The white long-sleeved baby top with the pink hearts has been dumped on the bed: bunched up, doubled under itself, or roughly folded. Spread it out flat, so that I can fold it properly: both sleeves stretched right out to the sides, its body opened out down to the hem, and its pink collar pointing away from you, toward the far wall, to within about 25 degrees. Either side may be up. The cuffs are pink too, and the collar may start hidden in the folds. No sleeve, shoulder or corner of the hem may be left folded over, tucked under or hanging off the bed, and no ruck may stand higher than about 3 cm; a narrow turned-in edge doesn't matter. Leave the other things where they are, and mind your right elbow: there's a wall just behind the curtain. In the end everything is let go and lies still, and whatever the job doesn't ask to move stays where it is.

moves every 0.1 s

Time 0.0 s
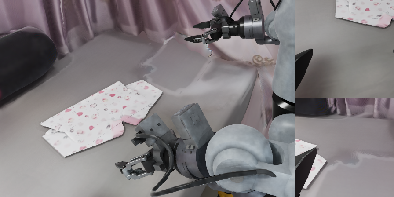C539 R533632506411529536538501592099e683607444 L490635374443558558571498571099e617589299

R487507496502494496492
R474513492503488491492
R479508496503491494494
R478507496503491495490
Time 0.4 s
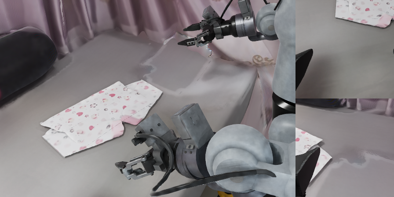C539 R525636504410535527527495596091e679611455 L490635374443558558571498571099e617589299

R473515491503487491491
R479509496503491494494e484506538
R478509496503491494490e482504539
R473515491504487491492
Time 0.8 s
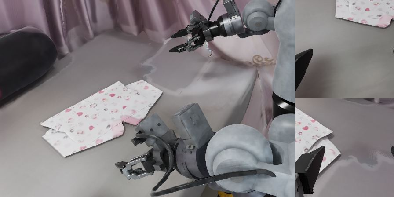C539 R516641501412544514511490599080e671614470 L490635374443558558571498571099e617589299

R478508496503491494494
R479510496503491494490
R473515491503487491491
R479509498503491494494
